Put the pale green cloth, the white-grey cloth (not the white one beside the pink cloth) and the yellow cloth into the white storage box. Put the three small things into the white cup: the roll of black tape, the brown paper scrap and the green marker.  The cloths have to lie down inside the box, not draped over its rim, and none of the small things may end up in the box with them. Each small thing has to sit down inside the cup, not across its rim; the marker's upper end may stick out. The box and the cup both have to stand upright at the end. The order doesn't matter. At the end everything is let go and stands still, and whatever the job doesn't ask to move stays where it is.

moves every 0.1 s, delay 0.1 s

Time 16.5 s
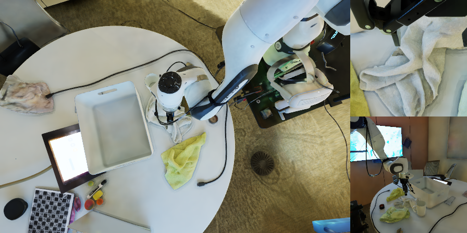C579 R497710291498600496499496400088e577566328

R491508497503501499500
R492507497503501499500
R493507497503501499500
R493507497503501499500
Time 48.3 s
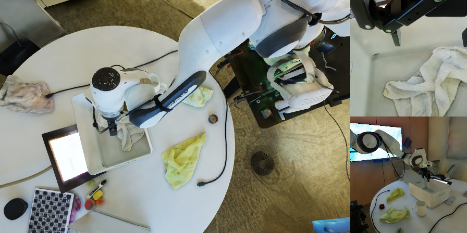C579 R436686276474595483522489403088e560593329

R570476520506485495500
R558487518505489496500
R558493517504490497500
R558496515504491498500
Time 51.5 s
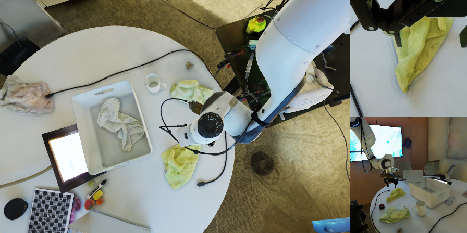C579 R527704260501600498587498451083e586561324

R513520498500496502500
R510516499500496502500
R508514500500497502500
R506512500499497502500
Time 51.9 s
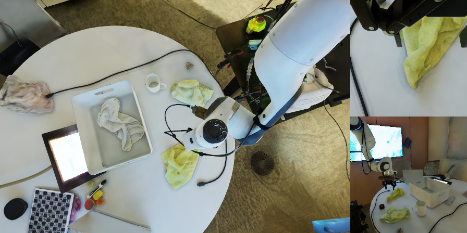C579 R532710258502600500590498456083e585563321

R505511499499498502500
R505511499
R504508499
R504509499499499502500
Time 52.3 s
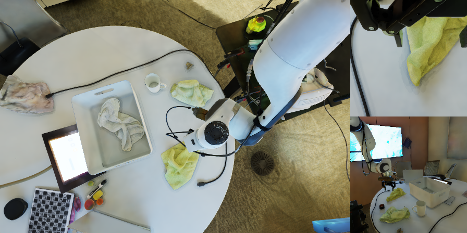C579 R534713258502600500591498458083e585565320

R503509499499498502500
R502508499
R501507499
R500505499
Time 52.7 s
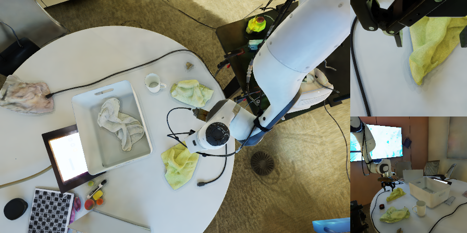C579 R535715258503600501592498460083e584565320

R499503499
R499503499
R499503499
R500503501
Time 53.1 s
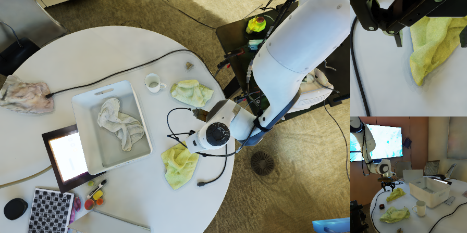C579 R535715257502600500592498460083e584566319

R500502502
R500501504
R500500504
R501499503
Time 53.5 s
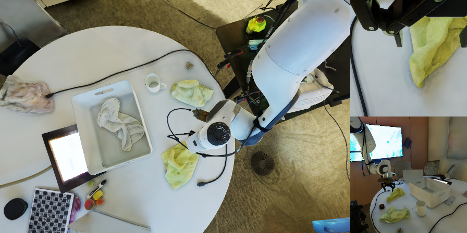C579 R535716257501600499592499461083e584566319

R501498502
R501498501
R501497501
R501497501
R501497501
R501497501
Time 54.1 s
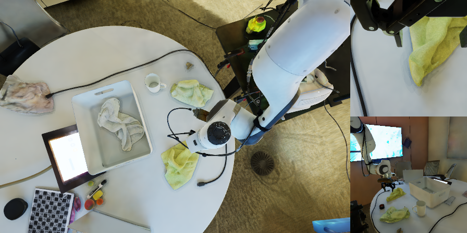C579 R535716257501600499592499460083e584566319

R501497501
R500497501
R500498501
hold
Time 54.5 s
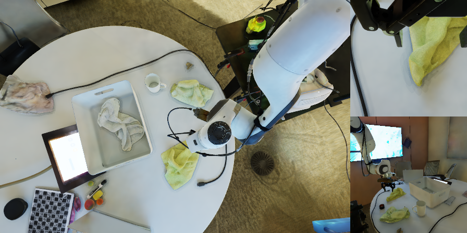C579 R535716258501600499592499460083e585566319

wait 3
R501514500
R501527501501499500500
R502538500501498500500
R501545498
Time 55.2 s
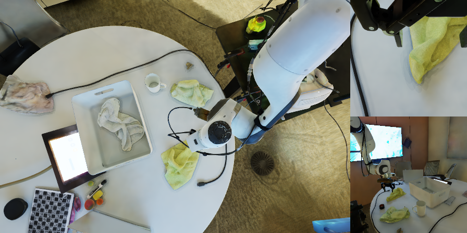C579 R536717259501600500592499460083e584566318

R500545496
R497536494499499500500
R494530493
R493525492499498501500
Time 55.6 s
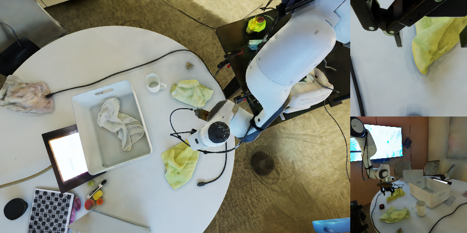C579 R538727260501600501592499462083e582572315

R493523492
R494522492
R495521492
R494518493
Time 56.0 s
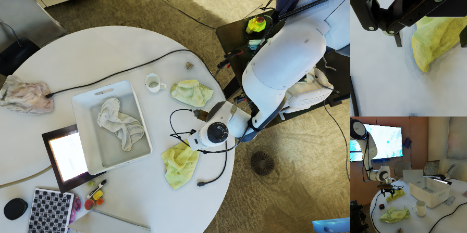C579 R538731260501600501593500463083e581575314

R495517493
R495517494
R496518494
R496516494
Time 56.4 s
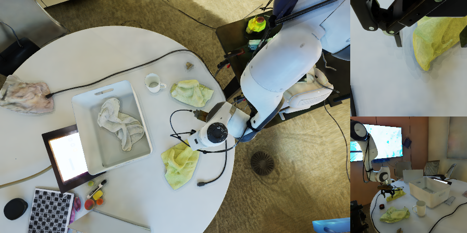C579 R538733260501600501593500463083e580576313

R495514494
R495512493
R494511493
R494510493499499500460
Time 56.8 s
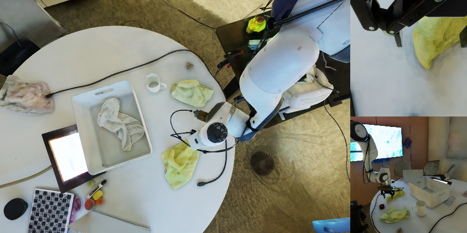C579 R538734261501600501593500463083e580577313

R494510493499499500460
R495510494500499500460
R497508496500499500460
R498505498500499500460
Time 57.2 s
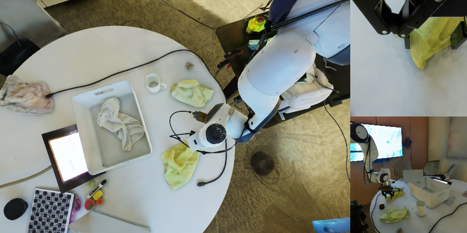C579 R537736259501600501593500463056e579579312

R499501499500500500460
R501500501500500500460
R503503503501500499462
R504504504501500499463
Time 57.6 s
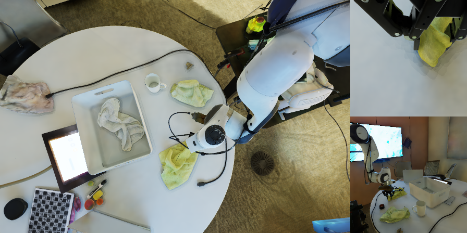C579 R536736258500600500593500463037e579580312

R504503504501500499463
R504503504
R504503504
R504503504
R504503504
R504503504
R504503504
R504503504
R504503504
R504503504
R504503504
R504503504
R504503504
R502490501
R500478497
R496455491
R493432486
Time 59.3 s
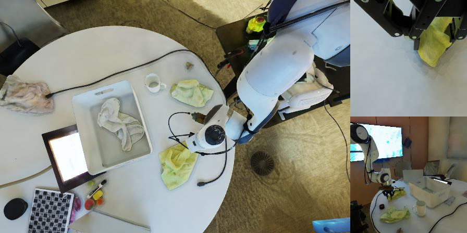C579 R535735257500600500593500463037e579579312

R492413483
R497426489
R500423491
R502423494500500497490
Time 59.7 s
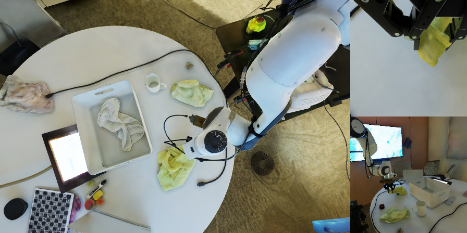C579 R531718251498600500593502464037e583571315

R502418493500499497490
R501410493500494499490
R503429497500494498490
R504428499500492499490
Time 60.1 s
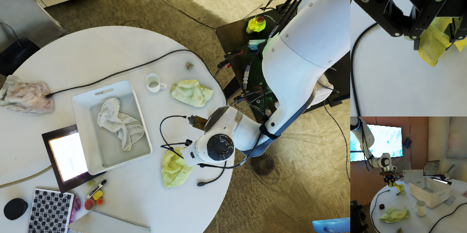C579 R528698247497600500594503466037e588562320

R504427499500490500490
R503419497500488500490
R502411496500487501490
R504430500501490500490
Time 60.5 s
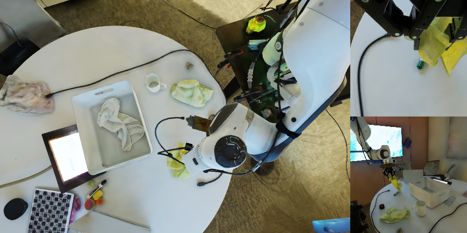C579 R526680244494600499597505475037e593555325

R504429501501490501490
R501428501501488501490
R497421500501486502490
R487415502501484502490
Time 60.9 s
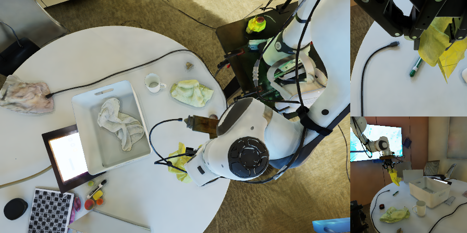C579 R525661241491600499598509485037e598550330

R480413505501483503490
R466420511501481504490
R456429516500480504490
R454448519501482503490
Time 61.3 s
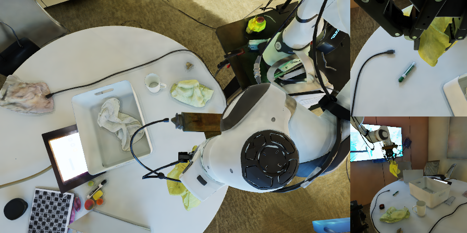C579 R516638241486599496599514501037e601547333

R455463520501485502490
R458474518501487501490
R470483511501490500490
R469488510501490500490
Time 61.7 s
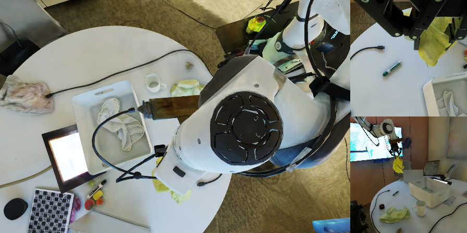C579 R502628247482598494597519514037e598548335

R467491511501490500490
R462491514500490501490
R468491513500492500490
R466491513500492500490
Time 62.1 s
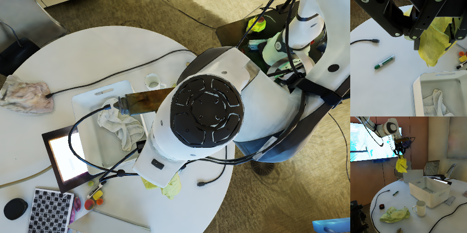C579 R491627251480598494595521522037e593550335

R464491512499491500490
R460491513499490500490
R468491511499492500490
R466492511499492500490
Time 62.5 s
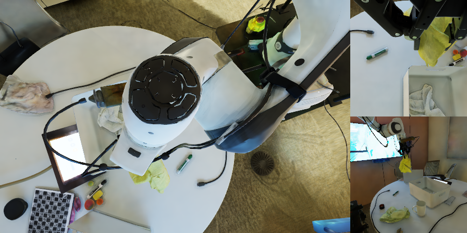C579 R479627255478597493593523529036e588554334

R465493511498491500490
R461493512498490500490
R468493509498492499490
R467498510498491499490
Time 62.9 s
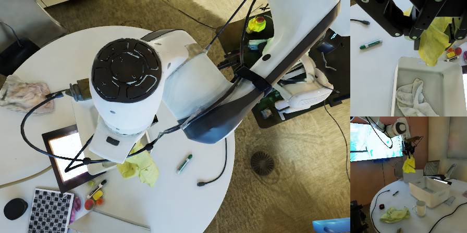C579 R468627260476597492590525536036e582558334

R467502509498490499490
R464506511498488500490
R471504508497490500490
R474511507497493498490
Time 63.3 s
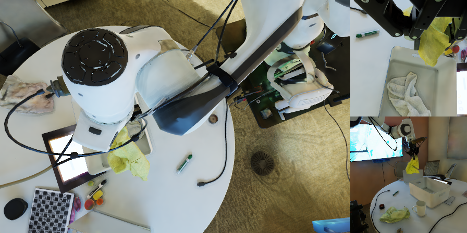C579 R458631264475597492586526543036e576563334

R476518505498496497490
R476524504498497496490
R481519502498498496490
R486524503498498496490
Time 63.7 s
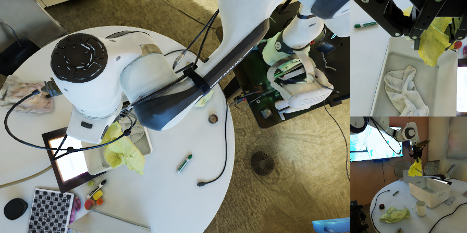C579 R450639268477597492585525546036e570570333

R490526503498498496490
R492531504499498495490
R494523502498498496490
R492525505498499497490
